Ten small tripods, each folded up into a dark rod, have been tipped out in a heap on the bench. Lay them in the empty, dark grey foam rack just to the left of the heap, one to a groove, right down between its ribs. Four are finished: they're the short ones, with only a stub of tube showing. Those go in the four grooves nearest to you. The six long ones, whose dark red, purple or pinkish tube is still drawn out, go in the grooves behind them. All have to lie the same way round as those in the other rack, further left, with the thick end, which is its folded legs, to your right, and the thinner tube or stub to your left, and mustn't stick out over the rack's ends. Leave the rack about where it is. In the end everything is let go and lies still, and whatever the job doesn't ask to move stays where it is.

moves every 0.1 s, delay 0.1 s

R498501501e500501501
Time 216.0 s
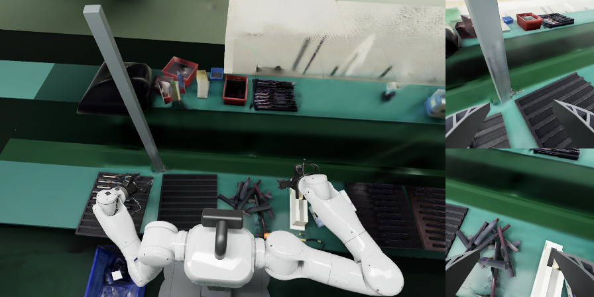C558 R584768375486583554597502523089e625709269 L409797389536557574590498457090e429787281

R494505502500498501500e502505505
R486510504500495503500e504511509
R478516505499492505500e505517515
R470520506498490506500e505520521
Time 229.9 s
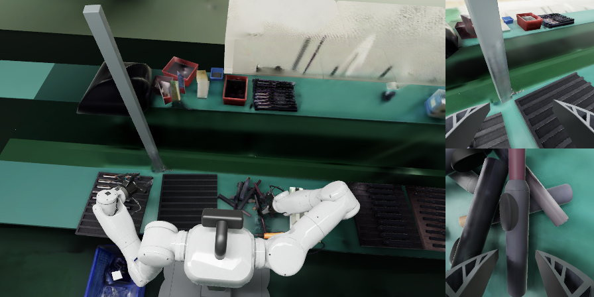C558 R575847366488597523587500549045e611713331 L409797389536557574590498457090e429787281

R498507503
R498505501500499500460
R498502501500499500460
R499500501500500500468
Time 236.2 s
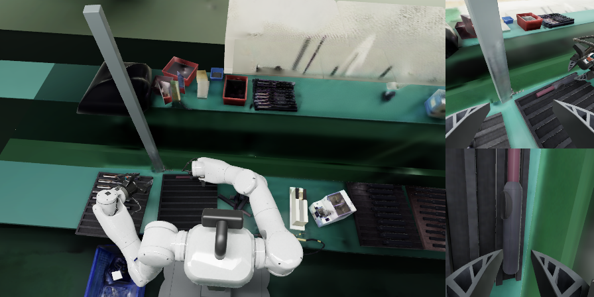C558 R484836414496595531490469595034e536732354 L409797389536557574590498457090e429787281

R506491498501456488500
R501501497503450484500
R503500500504451484500
R503499501503472490500
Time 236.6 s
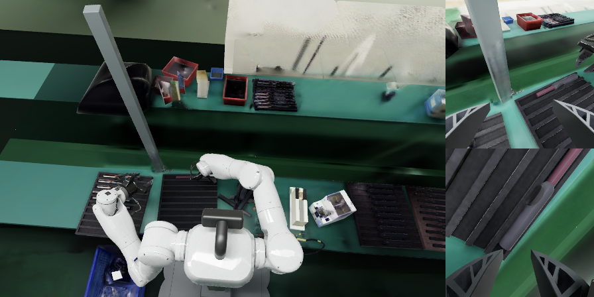C558 R487832413493596527432476569034e539721356 L409797389536557574590498457090e429787281

R503500500501493497500
hold
hold
hold
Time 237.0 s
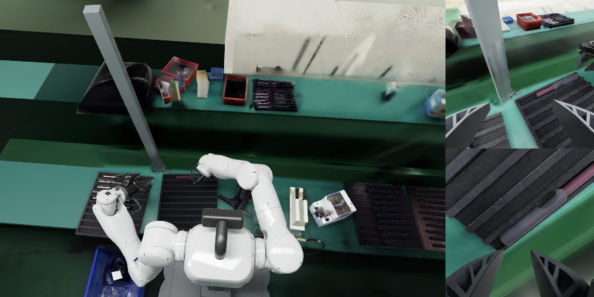C558 R488832413495596528421479558034e538719355 L409797389536557574590498457090e429787281

hold
R505500503500499500500e503499501
R519500509500497500500e514497504
R540500517501494500500e529494507
R558500518500493501500e544490508
R570500513498492502500e555488506
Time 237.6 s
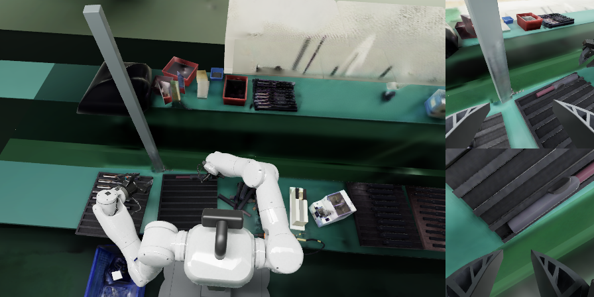C558 R498832417492596528417478552034e546717356 L409797389536557574590498457090e429787281

R576500502496491504500e562488501
R577501490494491506500e566488496
R572501476492492507500e566489489
R563499466491492508500e563491484
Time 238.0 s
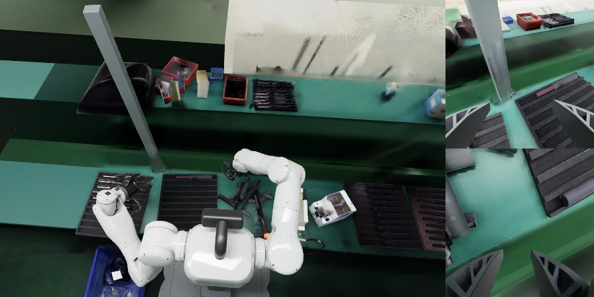C558 R526832414481596520412474540034e570712355 L409797389536557574590498457090e429787281

R551497460491493509500e557493480
R539497461492495509500e547495480
R526497467494497507500e535498483
R515498479496498504500e521499489
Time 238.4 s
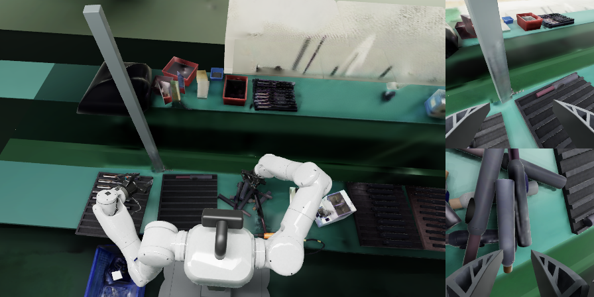C558 R544831399468594506412468535034e590710348 L409797389536557574590498457090e429787281

R505498491e508500495
hold
hold
hold
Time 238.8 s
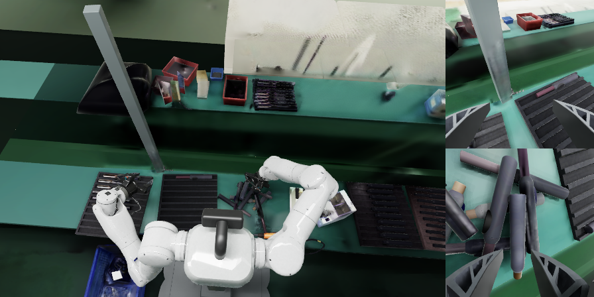C558 R547830395465594504412466534034e594710345 L409797389536557574590498457090e429787281

hold
R499502500
R499504500
R498505501
R497504501
R497504501
R497504501
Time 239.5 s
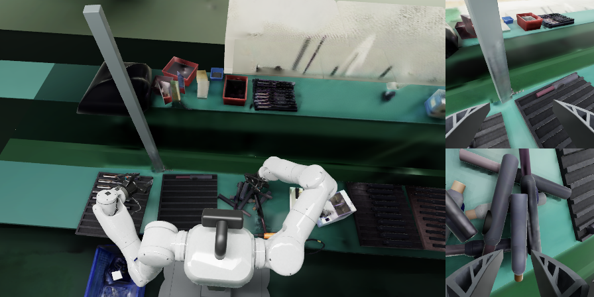C558 R547832395465594503412466534034e594711346 L409797389536557574590498457090e429787281

R497504501
R497504501
R497504501
R497504501
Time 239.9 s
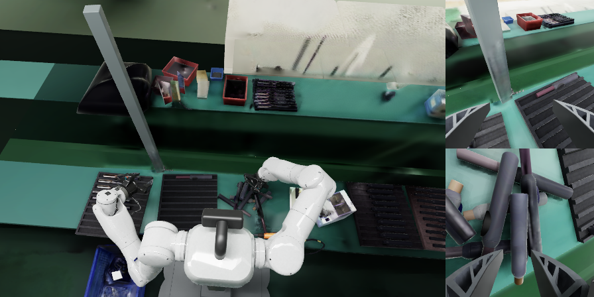C558 R546833395465594503412466534034e593712347 L409797389536557574590498457090e429787281

R496504502
R496505501
R497505501
R497504501501500500500
